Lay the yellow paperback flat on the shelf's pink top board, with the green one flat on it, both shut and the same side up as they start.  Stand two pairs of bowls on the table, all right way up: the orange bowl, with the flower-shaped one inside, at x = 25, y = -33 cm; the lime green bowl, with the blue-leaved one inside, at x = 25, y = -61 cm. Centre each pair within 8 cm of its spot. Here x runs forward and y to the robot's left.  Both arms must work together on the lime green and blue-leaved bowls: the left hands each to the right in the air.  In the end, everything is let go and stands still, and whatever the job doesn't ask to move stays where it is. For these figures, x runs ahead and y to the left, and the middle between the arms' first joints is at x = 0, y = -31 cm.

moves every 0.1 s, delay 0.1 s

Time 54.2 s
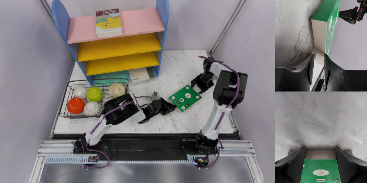C560 R600714371505600503557499418059 L558711340580530551526405516020

R487501490495500505500 L514430520514496477500
R489502492496500504500 L514433520516496474500
R489502492496500504500 L516430522520496469500
R489502492496500504500 L516430522519496469500
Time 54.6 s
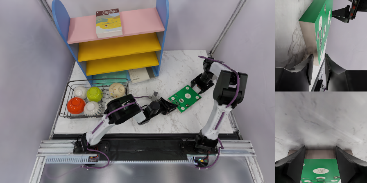C560 R600713371505600502557499418059 L560709341582522552519402510022

R487502490496500505500 L515431521516496473500
R483502487494500506500 L513433520516496473500
R484500488494500507500 L512436520514496475500
R485498489494500507500 L512437519513496477500
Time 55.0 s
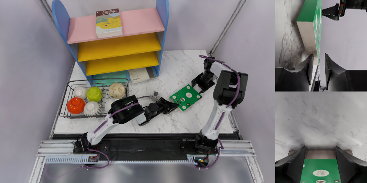C560 R602713373507600505557500418059 L561706341584508553508400502022

R485498488493500508500 L509437518511496480519
R484499487492499508500 L507437517509496483519
R485499488492499508500 L507435516509496483515
R485502487492499508500 L507439516508496485500
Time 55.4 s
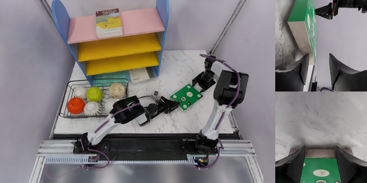C560 R603712374508600505557500418059 L562704342584501554502400499041

R486503488492500508500 L506437516508496485514
R487505489493500508500 L506435516508496486513
R487505489493500508500 L506436516508496486510
R487506488493500508500 L506441516508496488500
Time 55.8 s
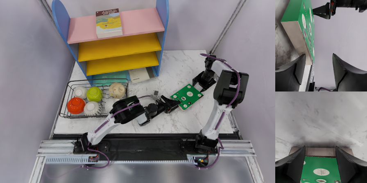C560 R603711374507600505557500418059 L562702342584499554499400499054

R487506488493499508500 L505442516508496488500
R487506488493499508500 L506442515508496488500
R487506488493499507500 L506442516507496488500
R487506488493500507500 L505442516507496488500
R487506488493500507500 L505442516508496488500
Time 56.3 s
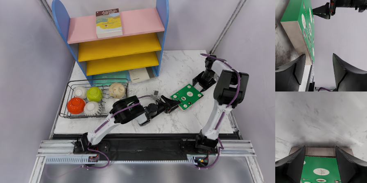C560 R603711374507600504558500418059 L562702342584499554499400499054

R487506488493500507500 L506442515508496488500
R487506488494500507500 L506442516508496488500
R487506488494500507500 L506442516507496488500
R487506488494500507500 L505442516507496488500
R487506488493500507500 L506442515508496488500
R487506488494500507500 L506442516508496488500
R487506488494500507500 L506442516508496488500
R500500500500500500500 L500500500500500500500
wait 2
L500498504
L500498504
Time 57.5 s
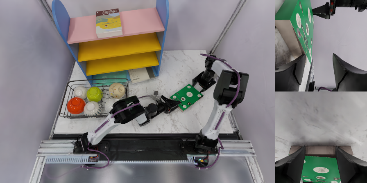C560 R603711373506600504558500418059 L562702342585498553499400499054

L500498504
R503501503 L495498501500499501460
R505501504500500500500 L490498497499499502460
R505503504499500501500 L489500498495498507463
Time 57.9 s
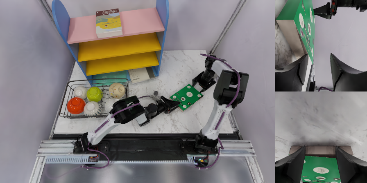C560 R602711373505600503558499418059 L561703341585501553501400500031

R509505508499500501500 L492498502492498511490
R513507511500500500500 L495501506489497516495
R515508513500500500500 L496503507487497519500
R516507512 L496508506485497521500
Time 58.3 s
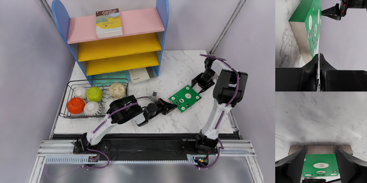C560 R600711371499600497558498418059 L559705340583513553511401507004

R515506512503499498500 L493513506484497523500
R516505512504499496500 L494511506488497518500
R516504512504499496500 L495508508489497516500
R516504512504499495500 L497504508491497514500
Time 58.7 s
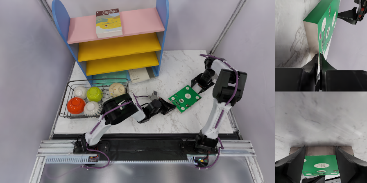C560 R599712371497600495558498418059 L558710341578535551530406519004

R516504512504499495500 L497502509491497513500
R515504511504499496500 L498505509492497513500
R512503510504499496500 L498506509492497513500
R511502510504499496500 L501502509494497511500
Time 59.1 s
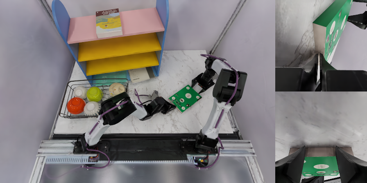C560 R601713372497600495558498419059 L558714342572550548541413528004

R509500510504500496500 L502497508496498507500
R506500507503500497500 L499497506497498505500
R504500504 L497496505498498503500
R502501501 L496496504499498502500
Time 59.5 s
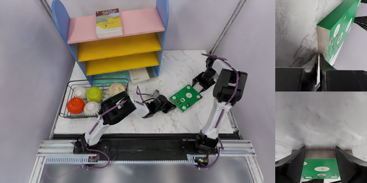C560 R603713374500600499558499419059 L559714343570554547545416531003

L496496504499498502500
L496496504499498502500
L496496504
L497496504
